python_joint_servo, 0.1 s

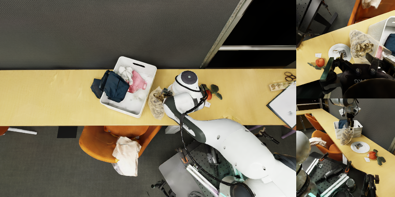R joints 34 24 -34 -110 21 133 37, 636 39 234, 7 5 -100, 74 66 9, 88. Camera 455 310 1182, 26 -15 -95, -51 -86 -1
arm.servo_j([0.597, 0.426, -0.589, -1.927, 0.364, 2.324, 0.653])
arm.gripper.move(0.088)

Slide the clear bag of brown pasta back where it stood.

arm.servo_j([0.575, 0.443, -0.564, -1.932, 0.408, 2.350, 0.628])
